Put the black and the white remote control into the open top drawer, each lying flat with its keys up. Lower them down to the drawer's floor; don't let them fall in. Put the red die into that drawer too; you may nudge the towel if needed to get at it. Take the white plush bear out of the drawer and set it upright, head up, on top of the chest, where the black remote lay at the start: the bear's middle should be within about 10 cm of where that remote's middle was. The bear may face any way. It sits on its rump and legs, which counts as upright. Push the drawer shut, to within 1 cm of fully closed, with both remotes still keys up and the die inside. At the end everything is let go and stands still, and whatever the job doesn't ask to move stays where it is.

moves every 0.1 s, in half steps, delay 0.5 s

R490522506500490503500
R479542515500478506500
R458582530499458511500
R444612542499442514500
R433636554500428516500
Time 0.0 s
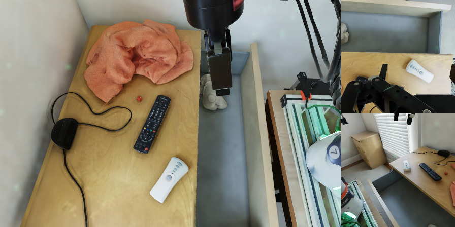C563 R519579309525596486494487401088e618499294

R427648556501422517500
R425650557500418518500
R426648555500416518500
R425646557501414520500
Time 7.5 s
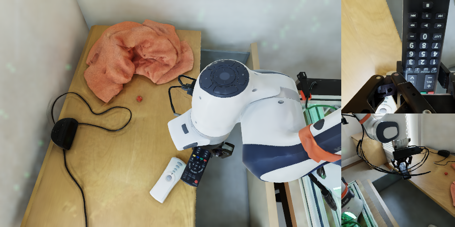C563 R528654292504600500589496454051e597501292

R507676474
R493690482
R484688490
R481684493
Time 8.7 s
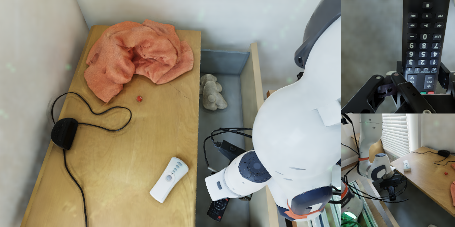C563 R545709278503600501587498451051e547541277

R482524491498502507490
R484510493500502506490
R485504492500502506490
R485502492
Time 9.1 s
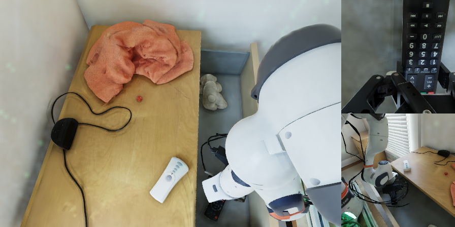C563 R544722279503600501587498451051e540555276

R485502492
R485502492
R486502493
R492502496
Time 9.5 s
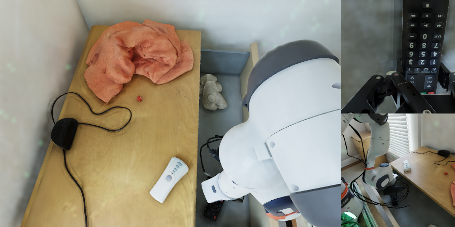C563 R544723279502600500587498451051e539558275

R496502498
hold
hold
hold
hold
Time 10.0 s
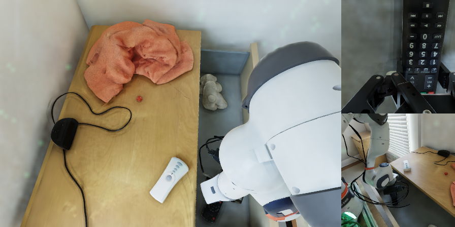C563 R543723278501600500587499451051e539558275

hold
hold
R502502499500500500523
R503500500500500500523
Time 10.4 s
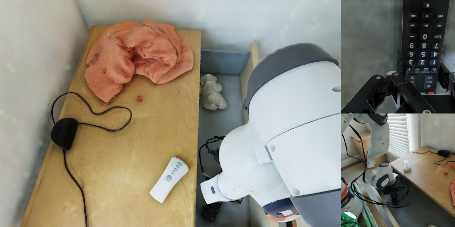C563 R542723278500600500587500451051e539559275

R503500500499500498523
R501498502500500500517
R500470503500500500508
R498444501
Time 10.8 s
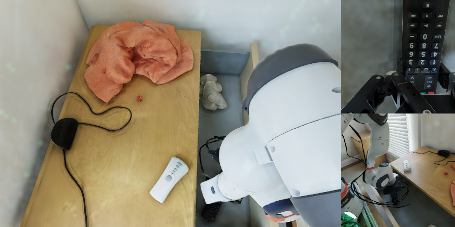C563 R542723278500600500587500450051e539559275

R498394501
R501346502
R505306503
R512282505
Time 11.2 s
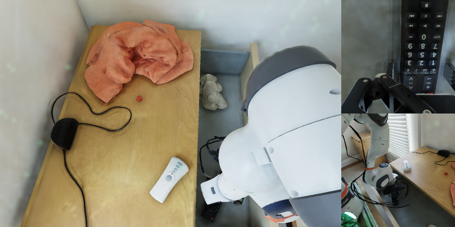C563 R542724277500600500587500450074e540558275

R516270507500500494507
R521266509500500494507
R517268511500502494509
R513272513
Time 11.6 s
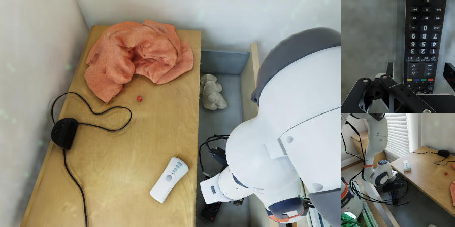C563 R539709276497600500586502449074e547542277

R484286518500504497505
R458302525502504499500
R419344528502506499500
R387384527502508499500
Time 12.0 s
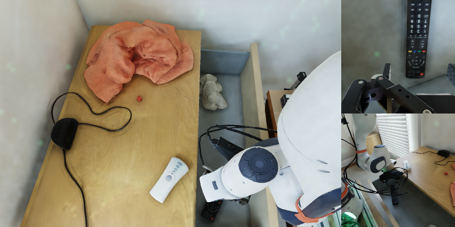C563 R536681275499600499586500448083e571516282

R368432527502508496500
R358470527502508493500
R374496527502508490500
R387510527502508490500
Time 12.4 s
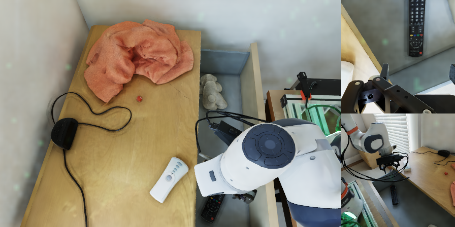C563 R525654275498600499584501445087e594502288

R417516525502506490500
R440512525504504492500
R468506524504502492500
R488498523505502493500
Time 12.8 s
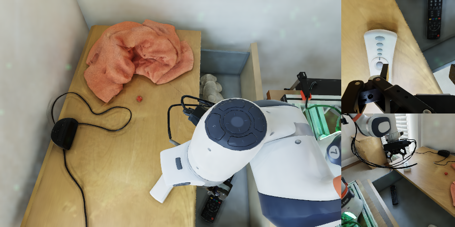C563 R505646276496600498581502442087e593502289

R499494524505502493500
R506492523505502493500
R508492525505502493500
R508492525505502493500
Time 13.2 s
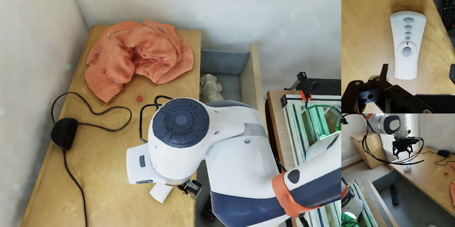C563 R495649276497600498580501440087e584505289

R506492523505502496500
R504494517
R505494509
R505494503
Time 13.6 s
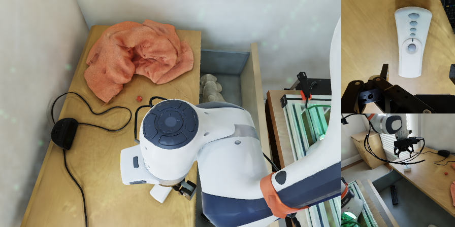C563 R494649276498600498580500440087e582506289

R504494499
R504494499
R504496499
R504498499
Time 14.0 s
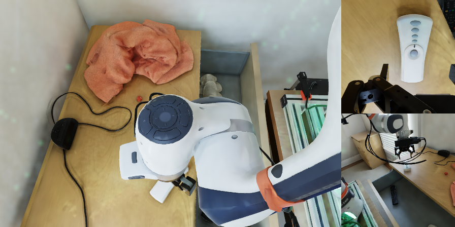C563 R495649279500600500579500439087e582506289

R504500499
R504502499
R504502499
R504502499
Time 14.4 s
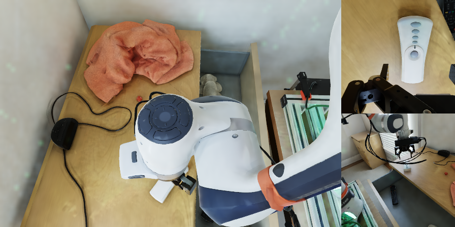C563 R495648280500600500579500439087e583506289

hold
hold
hold
hold
hold
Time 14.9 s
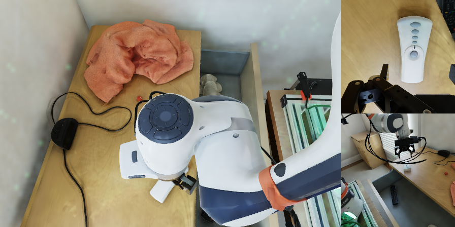C563 R495648280500600500579500439087e583506289

R497520497
R495538497
R492564496
R488588495498498501500
R486596496500498500492
R486594496500498500492
R483574496501498502491
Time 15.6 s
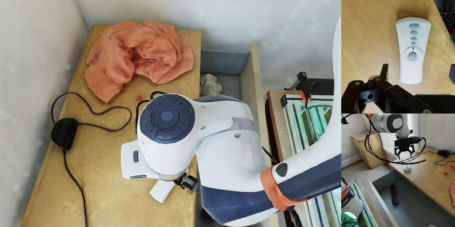C563 R496649280501600500579500439087e581507289

R479554497
R477534498
R476522499
R476516499500502503495
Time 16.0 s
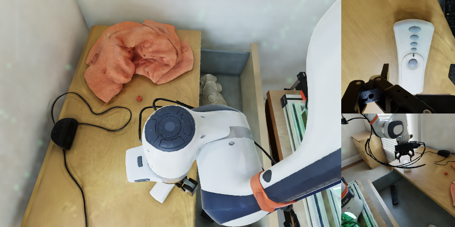C563 R497659279501600500580499440078e577509289

R476514499500502503495
R479516500500502503494
R482516500
R488514502
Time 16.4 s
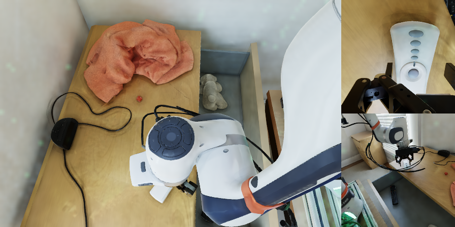C563 R497664279501600500580499441076e572512289

R493508501
R497504500500500500460
R500498500500500500460
R502496499500500500460
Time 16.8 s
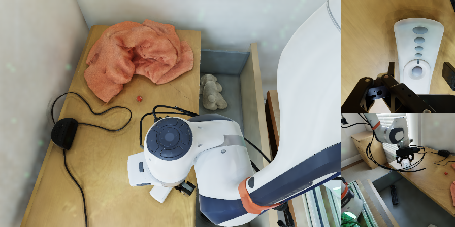C563 R495665279500600500580500440070e571513288

R503496500500500500460
R503496500500500500460
R503496500500500500460
R503496500500500500460
